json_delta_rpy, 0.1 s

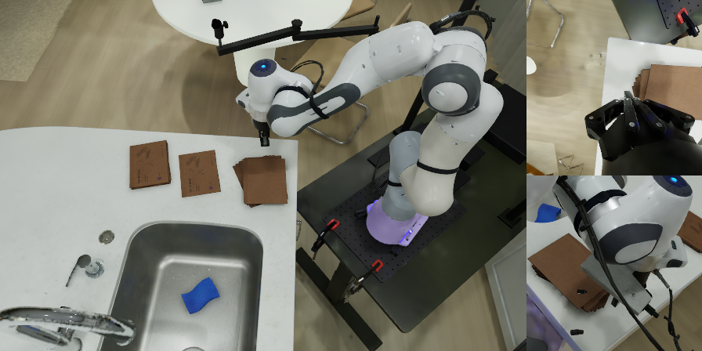R 216 -423 50, -5 -4 -100, 53 85 -6, 1. Camera 681 196 1039, -33 -44 -84, -81 59 1

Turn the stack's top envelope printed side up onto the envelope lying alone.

{"arm": {"position": {"x": 2.9, "y": 4.7, "z": 0.3}}}
